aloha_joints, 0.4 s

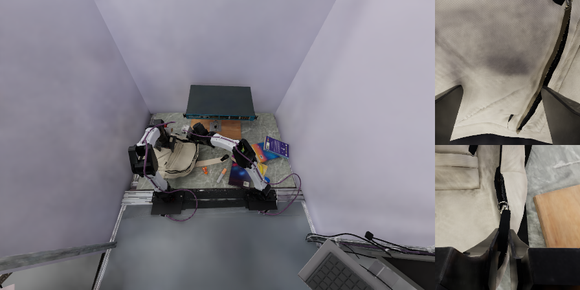R joints 49 132 105 -10 -12 -22, 388 176 102, 36 73 -58, 93 -31 19, 9. L joints 7 99 73 -55 1 12, 311 348 88, 16 0 -99, -9 -100 -1, 88. Camera -180 12 975, 51 -3 -86, -2 -100 3
[0.123, 1.733, 1.281, -0.967, 0.015, 0.214, 1.00, 0.852, 2.298, 1.835, -0.173, -0.210, -0.388, 0.11]

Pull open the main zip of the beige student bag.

[0.051, 1.733, 1.263, -0.960, 0.057, 0.145, 1.00, 0.834, 2.221, 1.704, -0.126, -0.199, -0.389, 0.00]
